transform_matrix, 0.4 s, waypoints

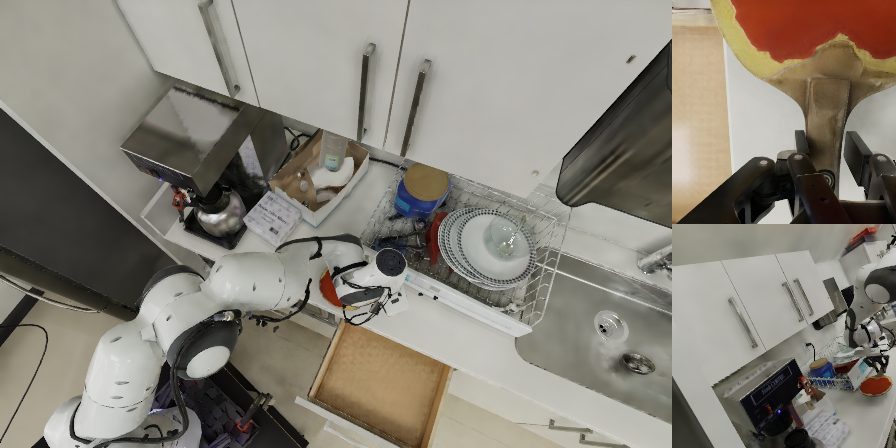R 648 -201 62, 3 0 -100, 97 26 2, 33. Camera 338 -293 1185, 34 29 -89, 64 -77 -1
matrix: -0.259 0.966 0.026 0.648 0.966 0.259 -0.003 -0.201 -0.009 0.024 -1.000 0.062; gripper: 0.033

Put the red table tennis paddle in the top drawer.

matrix: -0.396 0.918 -0.003 0.543 0.918 0.396 -0.001 -0.344 0.000 -0.004 -1.000 0.058; gripper: 0.000
